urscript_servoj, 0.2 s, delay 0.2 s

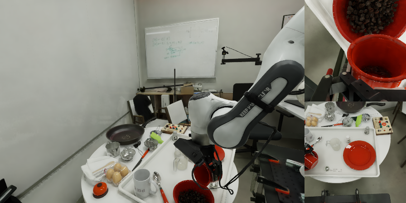R joints 90 33 -58 -139 41 142 126, 397 186 143, -9 -13 -99, 81 -58 0, 81. Camera 315 732 595, 50 -83 -26, -86 -51 -5
servoj([1.5723, 0.5695, -1.0047, -2.4291, 0.7076, 2.4749, 2.1959])
rq_move(26)

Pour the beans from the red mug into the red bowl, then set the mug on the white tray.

servoj([1.4928, 0.7895, -0.9513, -2.1438, 0.5393, 2.1245, 2.3719])
rq_move(139)
